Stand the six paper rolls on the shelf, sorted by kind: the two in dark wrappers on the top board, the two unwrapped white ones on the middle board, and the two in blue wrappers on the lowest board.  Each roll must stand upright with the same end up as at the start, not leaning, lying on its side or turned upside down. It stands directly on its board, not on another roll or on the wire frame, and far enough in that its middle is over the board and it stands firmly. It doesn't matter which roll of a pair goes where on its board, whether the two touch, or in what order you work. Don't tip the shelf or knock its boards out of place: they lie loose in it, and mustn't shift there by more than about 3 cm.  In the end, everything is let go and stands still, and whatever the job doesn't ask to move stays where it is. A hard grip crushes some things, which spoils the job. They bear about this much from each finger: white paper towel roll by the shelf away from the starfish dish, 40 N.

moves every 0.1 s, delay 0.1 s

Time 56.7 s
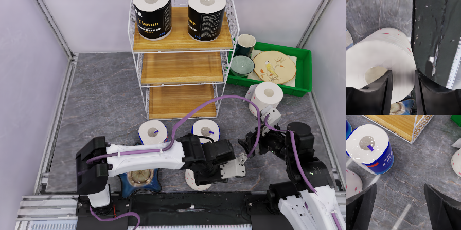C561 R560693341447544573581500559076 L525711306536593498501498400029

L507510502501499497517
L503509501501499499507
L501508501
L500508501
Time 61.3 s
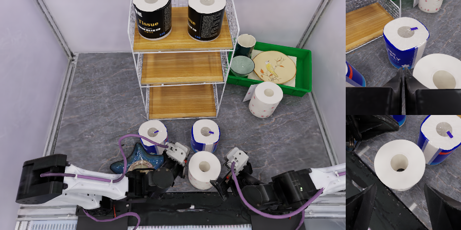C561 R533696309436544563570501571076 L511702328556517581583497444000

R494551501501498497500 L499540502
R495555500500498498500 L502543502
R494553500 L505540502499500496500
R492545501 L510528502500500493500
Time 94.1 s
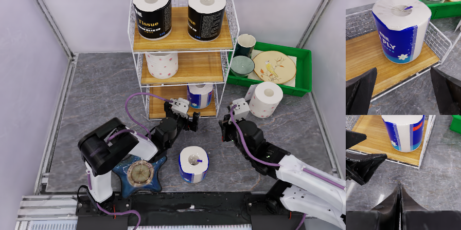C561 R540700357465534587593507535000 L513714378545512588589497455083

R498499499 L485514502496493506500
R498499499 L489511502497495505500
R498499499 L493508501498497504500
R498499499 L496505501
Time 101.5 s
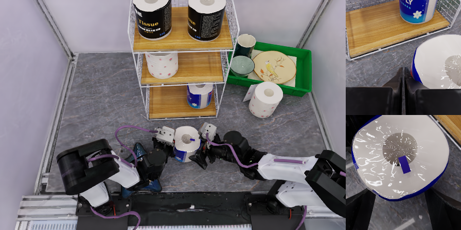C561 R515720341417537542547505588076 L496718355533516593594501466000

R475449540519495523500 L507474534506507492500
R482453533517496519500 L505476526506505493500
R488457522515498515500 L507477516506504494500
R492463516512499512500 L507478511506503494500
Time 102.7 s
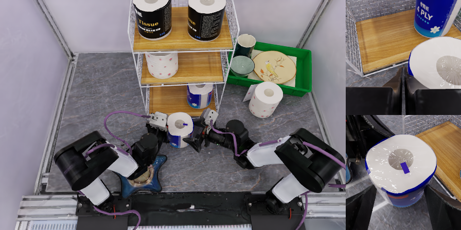C561 R510712354413517546547502588076 L491715366531514594595499469000

R495489501503498503500 L509487501504504496500
R495493499502498502500 L509490499502504497500
R496496497 L508493498501504497500
R497498497 L508495498501503498500
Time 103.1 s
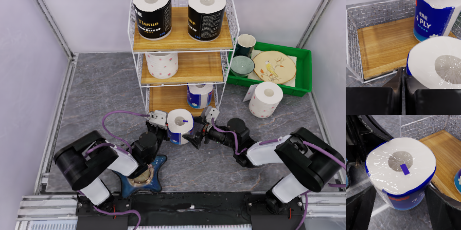C561 R510709356413513547548500588076 L491713368532510594595499468000

R497498497 L507496498501503498500
R497498497 L507496498501503498500
R497499497 L507496498500503498500
R498499497 L507496498500503498500
R498499497 L506497498500503498500
R498500497 L506497498500503498500
R498500497 L506498498500503498500
R498500497 L506498498500503498500
R498500497 L506498498500503498500
R498500497 L506498498500503498500
R498500497 L506498498500503498500
R498500497 L506498498500503498500
R498500497 L506498498
R498500497 L506497498
R497499496499497500500 L508497499500504499500
R495497496499496500500 L511496499500505499500
R494494499499495500500 L513493503500506499500
R493491502499494500500 L515490507499507499500
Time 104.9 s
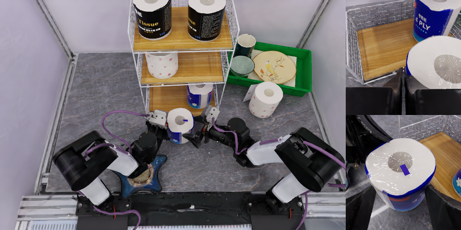C561 R510708357413511548548499588077 L491712368532509594595499468000

R491490508499493500500 L517490513499508499500
R490491512498492499500 L519492517499510499500
R490496517498492499500 L520497522499510499500
R490503520497491499500 L520503525498511500500
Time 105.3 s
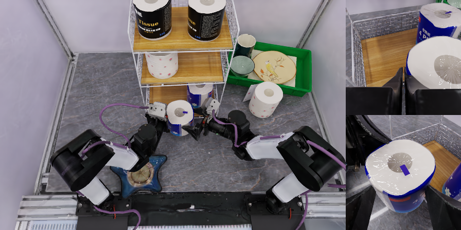C561 R510703364413508549549497587077 L491706375530506595595497470000

R491514518495492498500 L520514523496511501500
R492520514494493498500 L520520518496511501500
R493526504494494497500 L519526508496510501500
R494530498495494498500 L518530502496510501500
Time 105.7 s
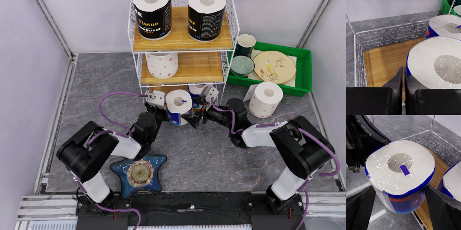C561 R509703374413508549549497587077 L491706385529505595596497471000

R495531494496495498500 L514529496497509500500
R496528495498496499500 L510525494498508499500
R500525498499499500500 L500519492499506499500
R504527502499503499500 L490518489498505500500
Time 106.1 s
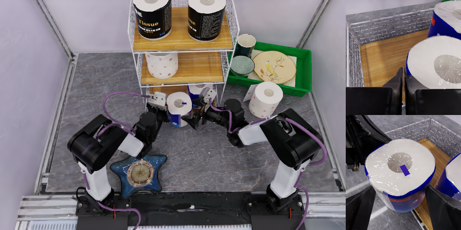C561 R509710377413509549549498587077 L490713387531508595595498469000

R508531506497510498500 L481517484496503501500
R513534511494517497500 L473517481495500502500
R515535513492526496500 L472514477492498503500
R518537516489534495500 L473512474490497504500
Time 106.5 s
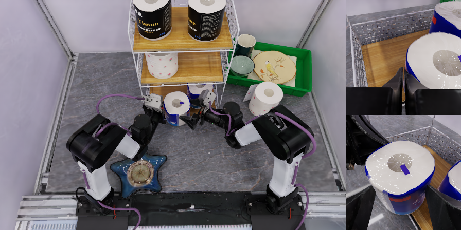C561 R507710377413503549549495587077 L487713385534505594594497466000

R519539515488539495500 L477511472488496504500
R521541513487541494500 L479516469486496505500
R519542511486539494500 L475524468482494507500
R517543511486536493500 L473530466480493508500
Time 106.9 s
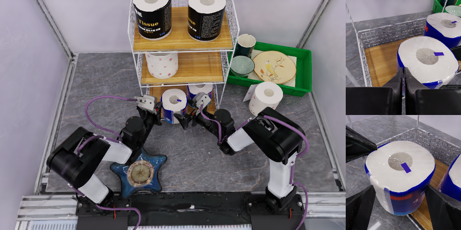C561 R503711379426501568567497574077 L486703379538503592592494462000

R514541516487531493500 L468531464478492510500
R512540521489528493500 L460534465477489512500
R513540526489525492500 L455537463476488514500
R513541529490523492500 L453539462475488515500
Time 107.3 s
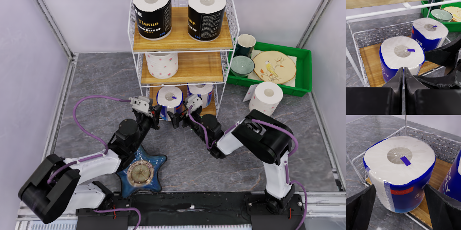C561 R498712382440501580580501560077 L485693370543504590590488457000

R513540528489521491500 L453545465474487516500
R514541526489520491500 L454548469474487517500
R516540515489517491500 L459550478476486518500
R519540506489514491500 L462546484479486517500
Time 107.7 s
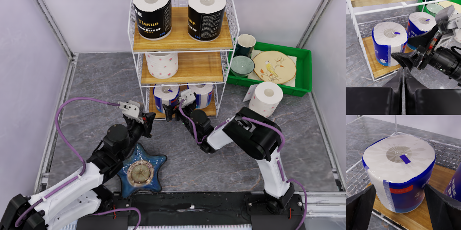C561 R494713390449500586586502551077 L480689359545512588589485457000

R526537488487511489505 L466545492482486516500
R530533476486509489505 L468544497485486515500
R535528464485508488507 L471541501488486513500
R539516457486507489500 L472537503490486512500
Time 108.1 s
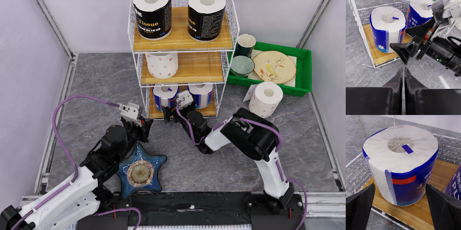C561 R494717387451506587587502549081 L478692354545521587589485457000

R538508466489508491500 L473533504491486511500
R537510475490509491500 L473532504492486511500
R534522486490510490500 L473530505493486511500
R533533492490510489500 L475524505495487509500
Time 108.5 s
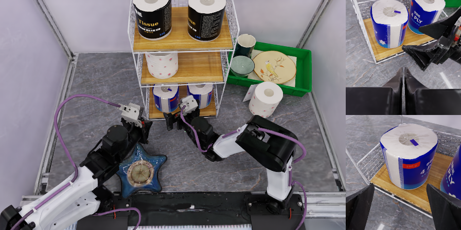C561 R497710377449508586586503551084 L477694354543526586590486459000

R531536495490510489500 L479519504496489507500
R530533496491510489500 L483514503498491505500
R529532496491510490500 L488508503499493503500
R528531496492509490500 L492502503500495502500
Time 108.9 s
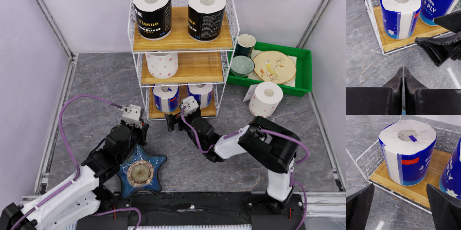C561 R498711376450510586586503550084 L473700354535533588593491466000

R525526497493508491500 L497497503
R518516499495507494500 L499497502
R511507502498505496500 L501496501
R507502502499503498500 L502496501
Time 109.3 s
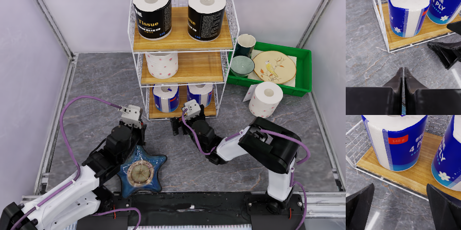C561 R504718375456519588589499545084 L471701355531534589595492470000

R503501501 L502496501
L502496500
L502496500
L503496500
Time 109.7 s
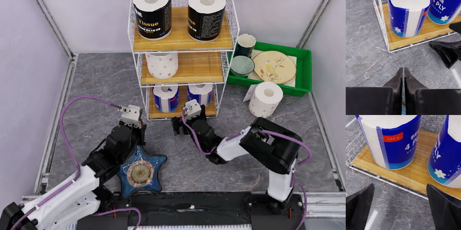C561 R505718375458520589590498543084 L471701355531534589595492470000

L502496500
L502496501
R506497496 L502494501502502498514
R512494491499499500500 L503492501502503498506
R527488480497499499500 L501491499502505499508
R538481473495499499500 L499490497501506500500
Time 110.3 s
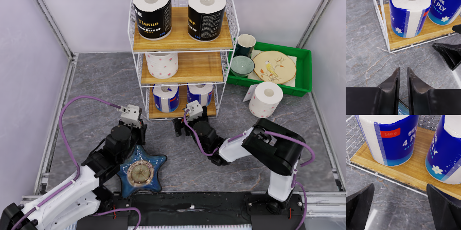C561 R508718373458521588590497543084 L471701355531533589595492470007

R553477466491498497500 L497490494501508501514
R564479464488498495500 L496492491499509503511
R573487474483498491494 L495497488498511505517
R577500481477497487494 L496500486497512506510
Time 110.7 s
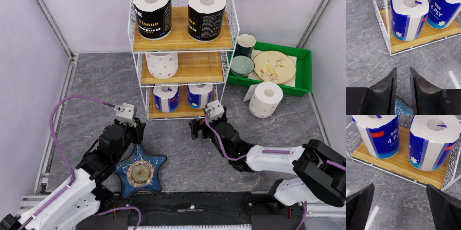C561 R525704364458521588590501543083 L469697355534531589594490467019

R580515497470495482491 L496502485497512507516
R578522505464491479495 L496502484497512507510
R574515513463488481493 L496501483497512507515
R569509514463484484500 L495501483497512507509
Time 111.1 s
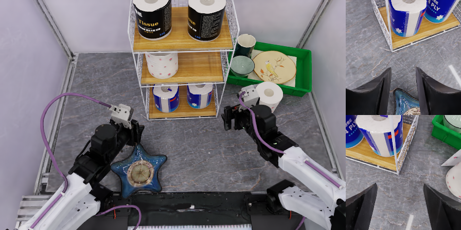C561 R555698369469541586594499535073 L466695352539533586592492462037

R563510516463482486493 L495501482497512507516
R560508519464482487495 L495501480497513506511
R556507528466483488493 L494501478497514506518
R554507534468484489500 L493502476496514507511
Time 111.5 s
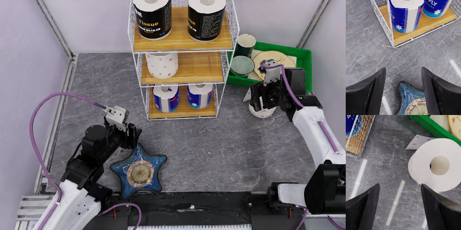C561 R579697381475571566592497538065 L462693348543535584590495456056

R547509534471486491494 L495502476497514506515
R541511530473488492500 L497502475497515506509
R528511516478491494500 L500504479497514505509
R520510506482493495500 L502505482497512504500
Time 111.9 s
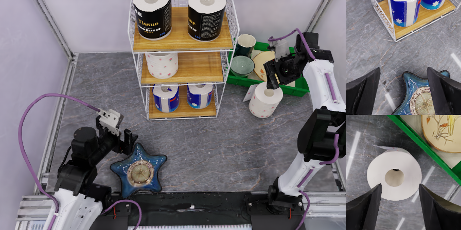C561 R595696398479586547589497546059 L458691343546537581587498451073

R511510494486495497500 L506505486498511503500
R506508491490496499500 L507504489498509502500
R504508492493497500500 L506502492499507502500
R504508495494498501500 L505501495500505501500
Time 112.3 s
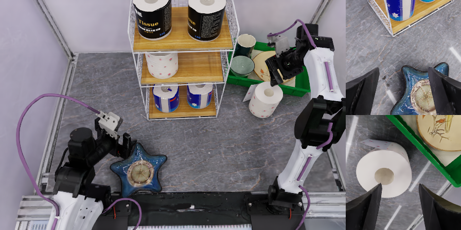C561 R598697399480591537587498550059 L458692341549540577585499447075

R504507498496498501500 L504501496500505501500
R504507499496498501500 L504501496500504501500
R503507500497498501500 L503501496500504501500
R500505499 L502500497
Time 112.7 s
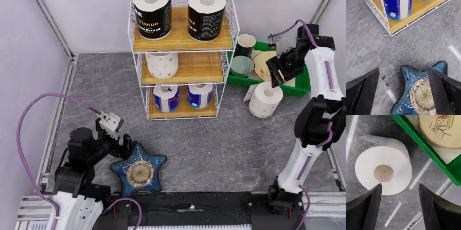C561 R599698398480592534586500550059 L458693340551541576583499445075

R498502500 L502500499
R498498500
R498498501
R498498501
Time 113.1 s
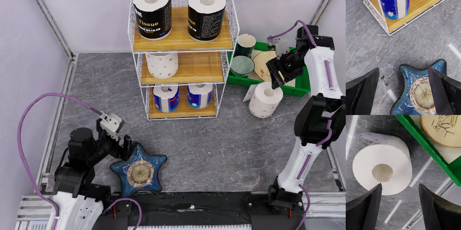C561 R599699398480593532586501551059 L459693339552541575582500443075

R498499501
hold
hold
hold
